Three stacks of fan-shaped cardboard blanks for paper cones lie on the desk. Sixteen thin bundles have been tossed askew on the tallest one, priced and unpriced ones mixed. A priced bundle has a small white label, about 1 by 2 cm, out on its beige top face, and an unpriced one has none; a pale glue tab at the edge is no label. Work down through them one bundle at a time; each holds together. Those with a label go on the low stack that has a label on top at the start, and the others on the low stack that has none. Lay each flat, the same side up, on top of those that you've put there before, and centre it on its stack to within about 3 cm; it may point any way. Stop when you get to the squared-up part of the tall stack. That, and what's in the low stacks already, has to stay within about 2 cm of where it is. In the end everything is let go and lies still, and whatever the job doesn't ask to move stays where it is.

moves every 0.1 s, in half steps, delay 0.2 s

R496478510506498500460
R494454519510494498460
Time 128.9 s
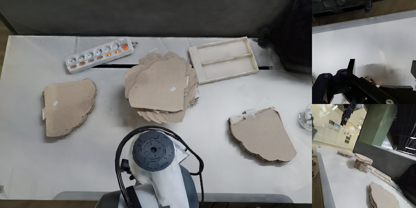C572 R497703263496600495402497518089e542621155

R491420532517490496460
R491404537521490494460
R489390546525488495460
R489386546525488495469
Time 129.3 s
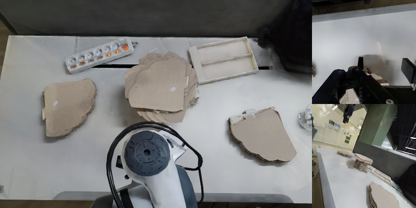C572 R495691268497600504401497513059e542622154

R489390546524488494479
R490396545521488494489
R491420537517490496500
R495438530513494498500
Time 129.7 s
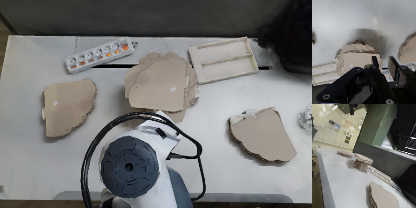C572 R492668278499598522400498503023e542622154

R499472513505498497500
R499492504
hold
hold
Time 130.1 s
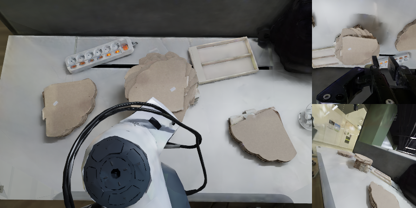C572 R491658282500596529400500499023e541621156

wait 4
R505502504501498498500e503500500
R517510514505494491500e507498504
R530524529507488482500e513496509
R538536541510482474500e521492518
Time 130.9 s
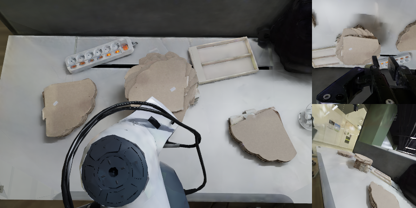C572 R492658283501595530400502498023e541621157

R542544552512474468500e523490525
R541548560513468461500e526490528
R534552559513462458500e526490531
R521554558513456455500e525488535
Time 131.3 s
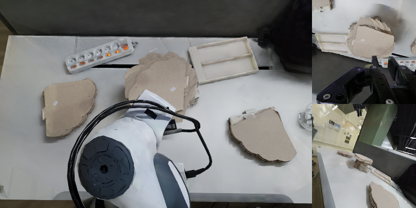C572 R500665292516591538404523484023e544619160

R506556553511450454500e525490535
R492560546510446455500e521492534
R477560536508446457500e518492534
R471558525506448460500e515494532
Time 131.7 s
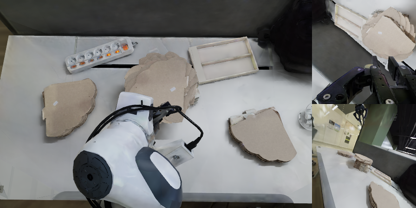C572 R503676303529579553428555458023e548617167

R464556514503452466500e512494529
R465548507502458473500e507496525
R473538503501468480500e505498518
R484524500501482487500e504498511
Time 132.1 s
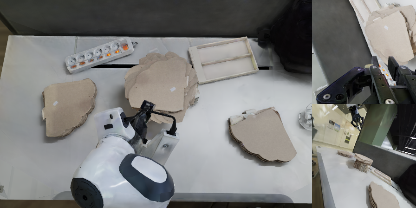C572 R497688308528569567465572440023e550616173

R493510499498494496500e502500507
hold
hold
hold
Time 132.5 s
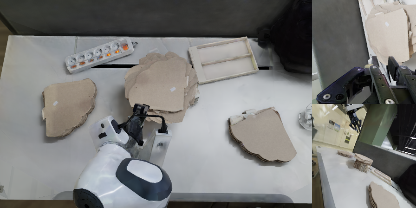C572 R494692308525567570478574437023e551616175

hold
hold
hold
R492526506503500500500
R482552511504498498500
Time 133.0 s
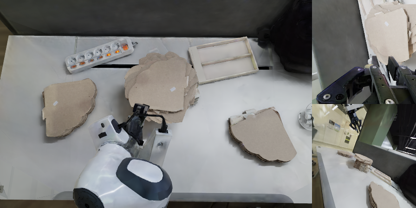C572 R494692308525567570478574437023e550616176

R467594522510498498500
R461612530514498496500
R458626533518498495500
R457626534520498496500
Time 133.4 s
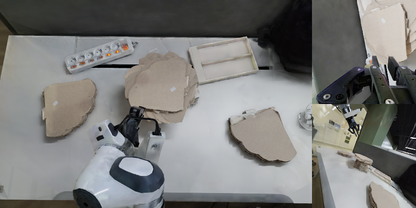C572 R490705310525564572480577439023e544615183

R460622537524498494500
R461624538527498494500
R469618539535500491500
R473612537539498489500
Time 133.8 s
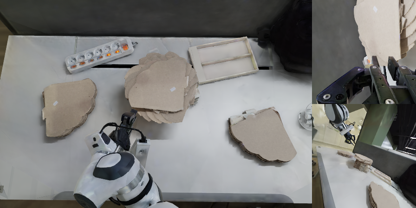C572 R482732316527553581484585450023e529619206

R482578527535498491500
R492548522527498494500
R498510514513500498500
R498502506
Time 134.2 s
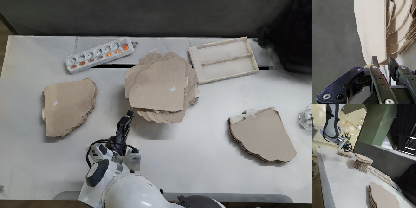C572 R478752322530529591492596472023e513631226

hold
hold
hold
hold
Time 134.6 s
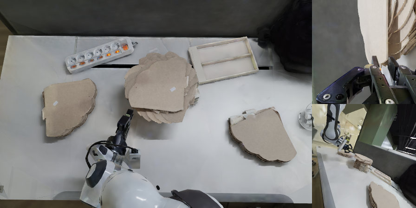C572 R478753323530526592492597475023e510634229

hold
R502510501511500496500
R502520504521500494500
R501530511525500493500
R500526521522500493500
R505506534514500496500
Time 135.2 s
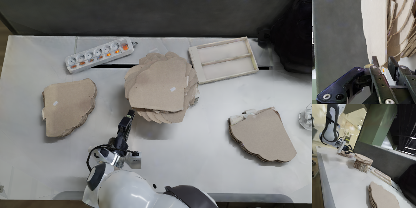C572 R479756323531517594495599484023e507638231

R507500535
R506498532
R506500529
R502502515
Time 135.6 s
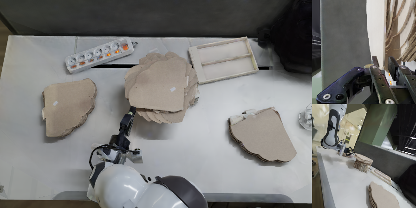C572 R480757329532508595497600492023e503644235

R498502506
R494500500500498500477
R497498500500498500477
R497494500500500500481
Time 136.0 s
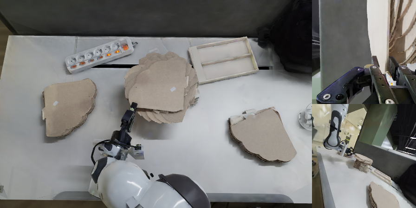C572 R481757332531509595497600492021e504644236

R500490500500500500491
R500470497
R500452494
R499444492
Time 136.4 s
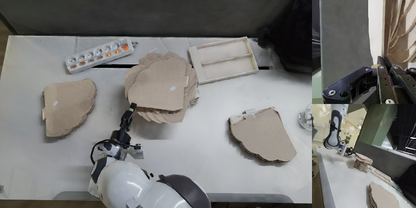C572 R481756332531509595497600492004e505643235

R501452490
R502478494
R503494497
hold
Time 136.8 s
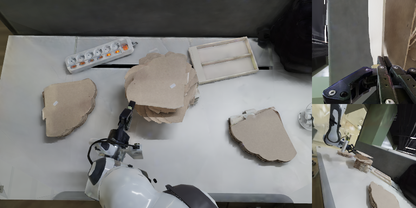C572 R480746331531509595497600492002e508637231

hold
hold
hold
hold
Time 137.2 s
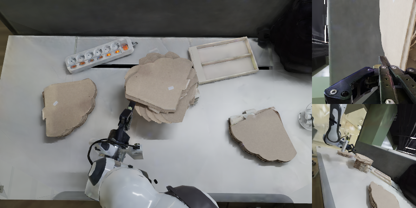C572 R480746331531509595497600492000e509636229

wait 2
R499476489494500500500
R498454477489500504500
R506414463478500507514
R517396454471500509500
R529386448464502511506
R536386447463502512500
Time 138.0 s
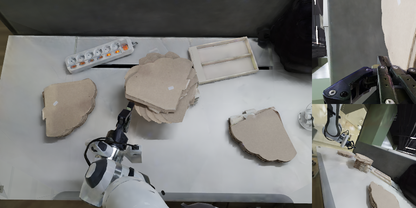C572 R481735326531519593494598482008e517627219

R539388449460502513504
R543390450460502513506
R541398453463502512509
R538408453464500511500
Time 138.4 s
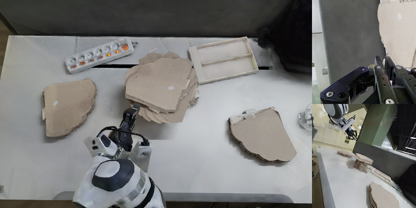C572 R488710316529545584485589457015e537615193

R527436466471500509507
R520454475479500509500
R506484490490500502500
R500494497
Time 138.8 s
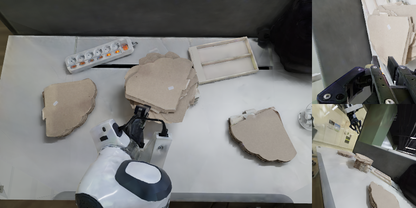C572 R495693308526565572478576439022e551616175

hold
hold
hold
hold
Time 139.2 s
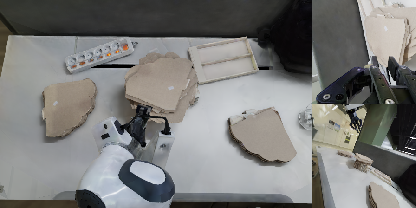C572 R496692307526567570477574437023e552616175

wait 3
R491524513500506500540
R483546528500510500540
R468582552500518500540
R462596565502522501532
R457608571501524498522
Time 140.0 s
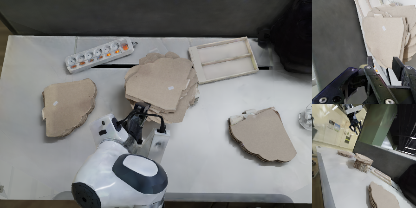C572 R494699310529567568474574438041e547615182

R455608570501524498512
R456606568501524498500
R459610568500522500500
R462614565500522500500
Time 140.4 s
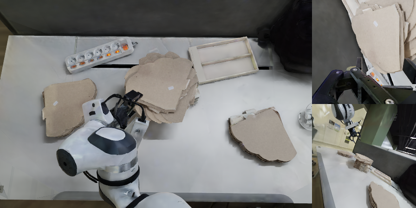C572 R485721324540567562464574444068e529619207

R463614563501520498500
R468612557501518498500
R471614552500516500500
R484592537500512500500
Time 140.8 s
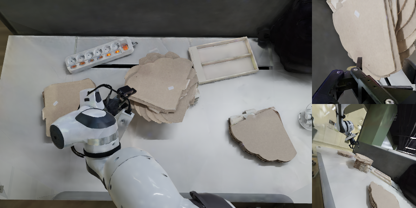C572 R478746336550567555456574450068e515633229

R493572523500508500500
R498538509
R499520504
R499508502
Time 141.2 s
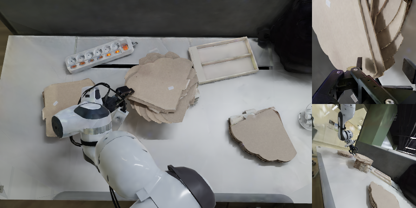C572 R475765343554567552452575453068e506647241

R500506500
R495506496
R492504493
R482502481
